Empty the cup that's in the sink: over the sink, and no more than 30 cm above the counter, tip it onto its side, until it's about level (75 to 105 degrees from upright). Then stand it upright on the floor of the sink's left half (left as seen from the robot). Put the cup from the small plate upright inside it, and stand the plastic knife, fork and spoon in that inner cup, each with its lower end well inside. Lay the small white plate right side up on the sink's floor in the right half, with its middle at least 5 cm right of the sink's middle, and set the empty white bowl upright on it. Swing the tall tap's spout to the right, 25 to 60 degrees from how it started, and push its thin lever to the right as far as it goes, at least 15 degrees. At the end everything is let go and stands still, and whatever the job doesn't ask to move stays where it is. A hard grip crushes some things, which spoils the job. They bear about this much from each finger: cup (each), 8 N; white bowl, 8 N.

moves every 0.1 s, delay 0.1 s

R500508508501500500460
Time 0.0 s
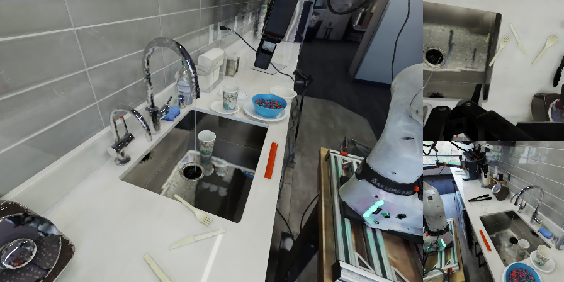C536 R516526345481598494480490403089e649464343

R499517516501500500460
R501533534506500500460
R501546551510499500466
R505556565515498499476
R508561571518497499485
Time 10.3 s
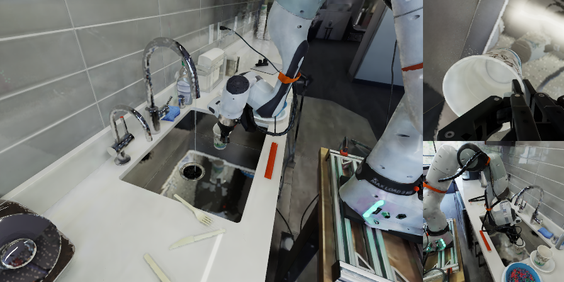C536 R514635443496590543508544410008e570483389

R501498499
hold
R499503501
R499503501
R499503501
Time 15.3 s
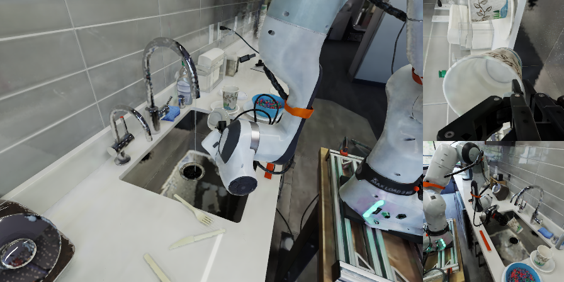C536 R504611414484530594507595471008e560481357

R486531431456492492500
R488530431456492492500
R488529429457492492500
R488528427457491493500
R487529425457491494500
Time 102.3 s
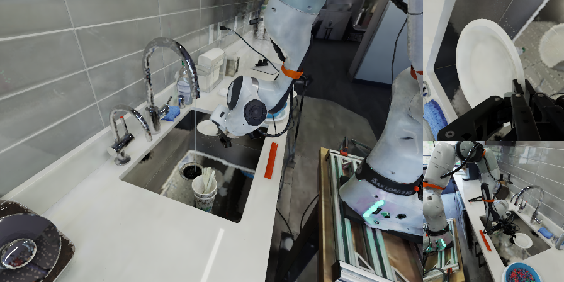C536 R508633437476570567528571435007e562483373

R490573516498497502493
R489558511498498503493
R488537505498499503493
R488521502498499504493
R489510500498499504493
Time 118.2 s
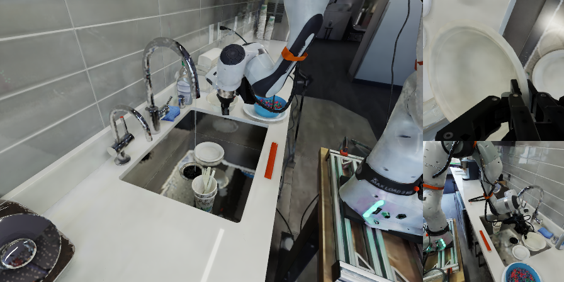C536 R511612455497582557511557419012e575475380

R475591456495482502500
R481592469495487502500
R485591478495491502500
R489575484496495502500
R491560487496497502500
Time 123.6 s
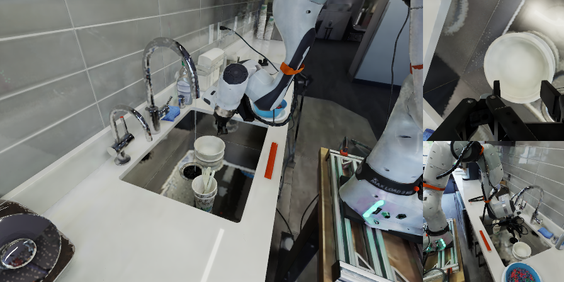C536 R509616444494588548516548414051e576474379

R514409512486509502500
R507412513484510504500
R492418516480511509500
R478424520477512513500
R457440524474513519500
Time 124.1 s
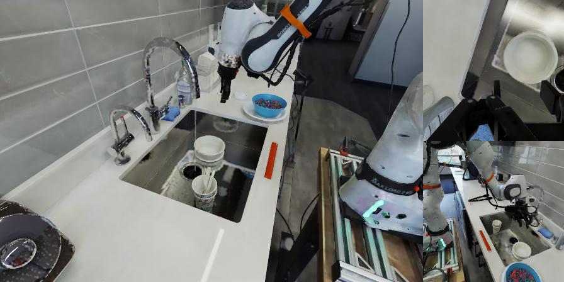C536 R509583452493595529496529404051e592464374

R441456527472514523500
R425482525472513525500
R414504525473513527500
R408528522476511525500
R408542519479509524500
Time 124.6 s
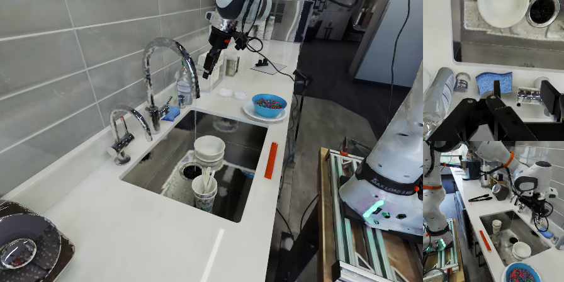C536 R487572459466594501472491404051e588469381

R415552514484507520500
R421554512488506518500
R435549511494504513500
R447542509498502509500
R459533509500501506500
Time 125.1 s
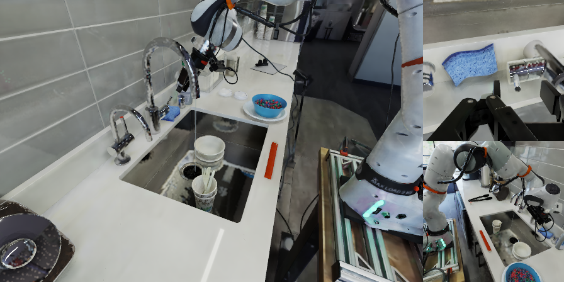C536 R463592459451586488469469410051e574484395

R466527508502501505500
R472520507502501505500
R476516505503501504500
R481509505503500504500
R485504505503500503500
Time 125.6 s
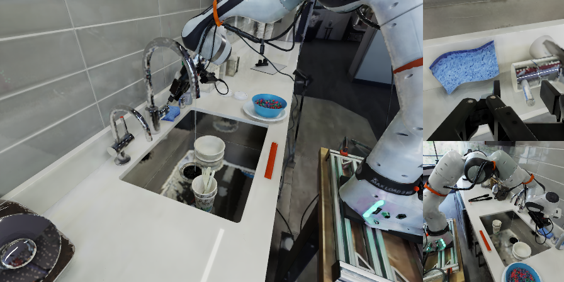C536 R456601460449585487469468411051e569492400

R489500506503500503500
R491499506503500503500
R492499505503500503500
R493500504503500503500
R494501503502500502500
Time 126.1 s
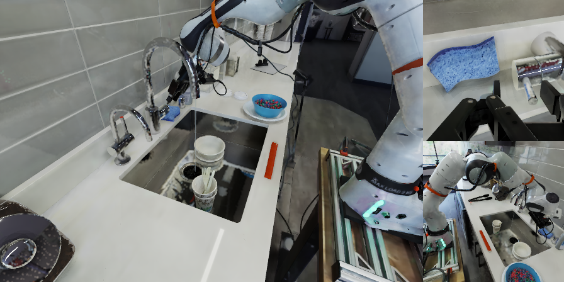C536 R454601460448584488469468410051e568494400

R496501502
R498501502
R499500503
hold
hold
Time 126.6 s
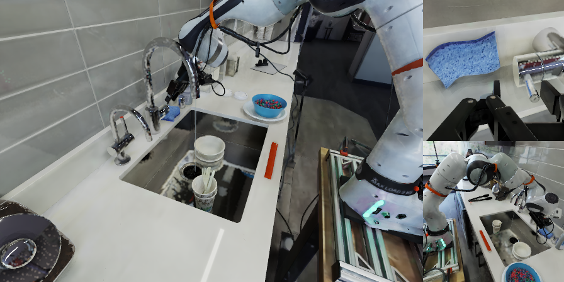C536 R453601461447584489470469410051e567495400

hold
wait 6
R503503503
R505505508
R504509511
R503511513
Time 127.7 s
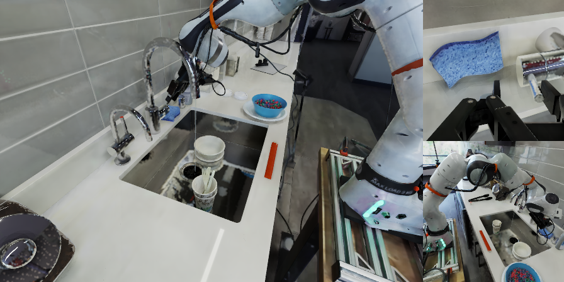C536 R454602463447584490469470410051e567495400

R500512512
R500512512
R500512512
R499511511
R499510509
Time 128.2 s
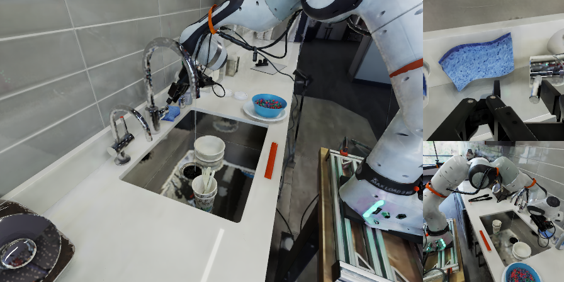C536 R453606466447584490469470410051e566499402

R499509508
R500506507
R501506507
R501506507
R501506507
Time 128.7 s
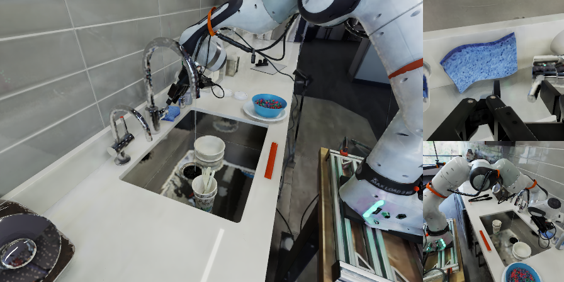C536 R453607466447584489469469410051e565500403

R501506507
R501506507
R501506507
R501506507
R501506507
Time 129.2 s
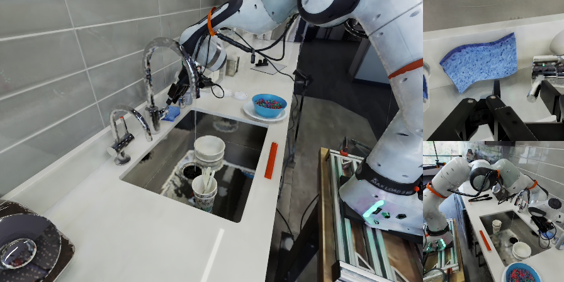C536 R453607466447584488470468410051e565500403

R501506507
R501506507
R501506507
R501505507
R505496505
R508487504
R515470502
R521452499
R531431494501501500520
R539418483500500498520
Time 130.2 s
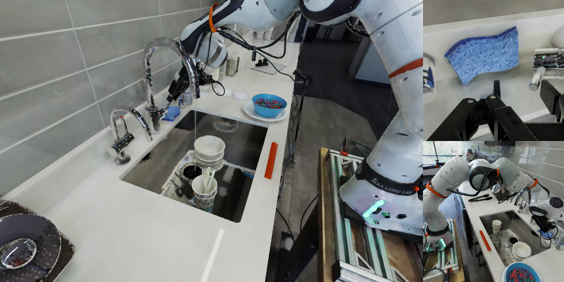C536 R454600470445583491469470410053e568496401

R546412471498499496518
R551411465497499494508
R554413460497499491500
R555417458498500490500
R554421453499501489500
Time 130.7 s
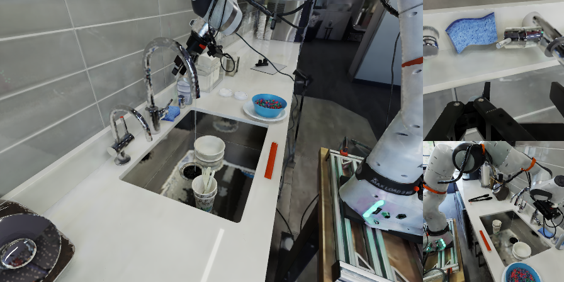C536 R464568465447584489471470409070e579479392

R552424450499501489500
R548428443500501489500
R544431439501502488500
R537437431503502488500
R531442425505503488500
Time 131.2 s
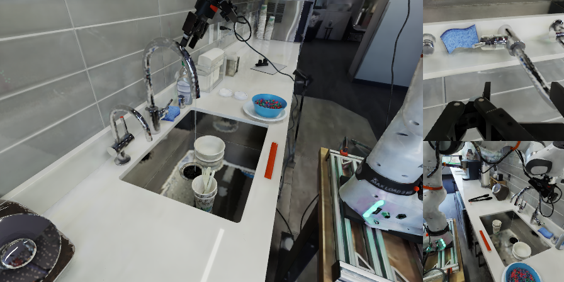C536 R474539450456589490469475408070e591466377

R521457419506503490500
R512470416508504491500
R505494427507504492500
R500512440507504494500
R499528464505504496500
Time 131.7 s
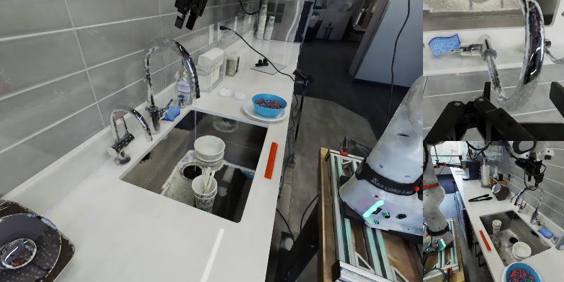C536 R473526423464593497467484407070e598460365

R499537482504504498500
R500539494503503498500
R499538498502503498500
R498531498502503499500
R498525496502502499500
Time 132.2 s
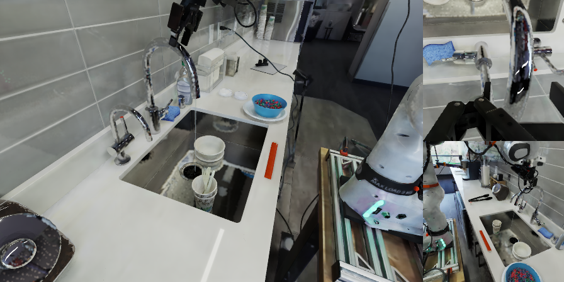C536 R470538420465594499465486407070e597460364

R501515495502502499500
R503508494502502499500
R505503494502502500500
R505501494502502500500
R506501494502502500500
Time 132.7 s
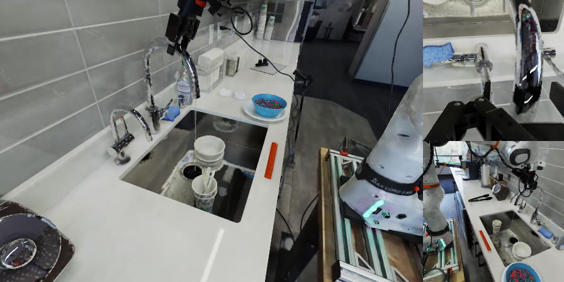C536 R468542421465594499465486407070e595461365

R506502493502502499500
R507502494
R507500495
R506498497
R505498499
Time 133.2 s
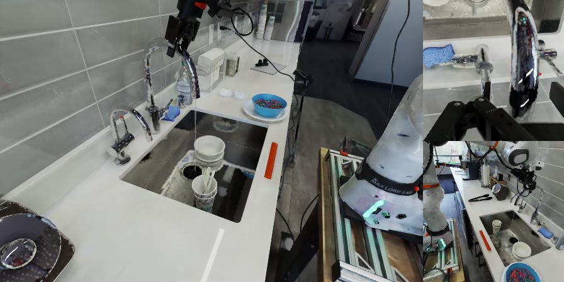C536 R469543419466594501464488408070e596461365

R503498500
hold
hold
R499501502
R499501502
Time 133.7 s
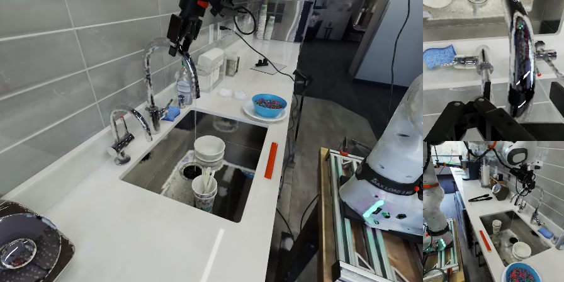C536 R470542419466594502464489408070e597460364

R498501502
R498501502
R498501502
R498501502
R498501502
R500502507
R501503512
R503503518
R504503521500497501500
R505501526500491501500
R506500530500486501500
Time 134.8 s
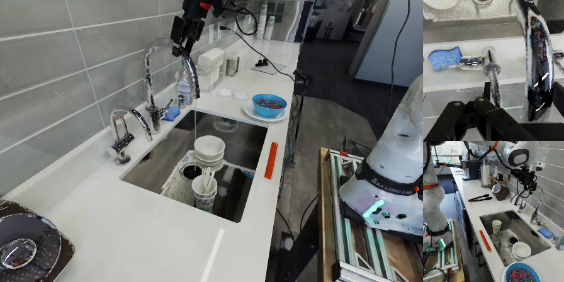C536 R473543424467594502464490407070e596461365

R505499533499483501500
R505499536498481500500
R503499537497480500500
R500499537497480500500
R496499536497479500500
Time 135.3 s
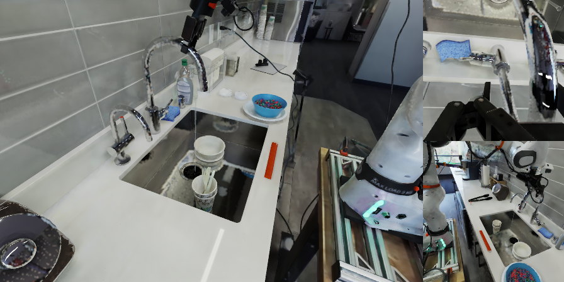C536 R476543437466594497483491402070e594462370

R493499535497479500500
R491499531497480500500
R490499528497482500500
R490499518496487501500
R491499510496491501500
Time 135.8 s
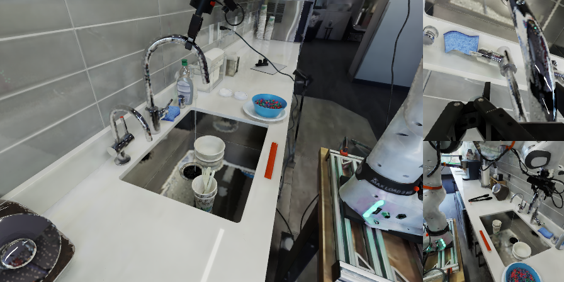C536 R475544449469595491502491400070e589466378

R493498503496494501500
R494497499497496501500
R495496498497497501500
R496495497497497501500
R496495497497497501500
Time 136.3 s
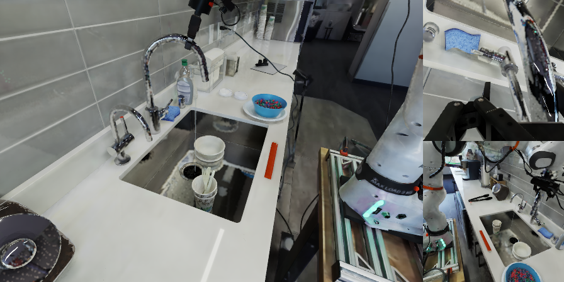C536 R474544450469594489505490401070e586468381

R498497498498498501500
hold
hold
R502500499
hold
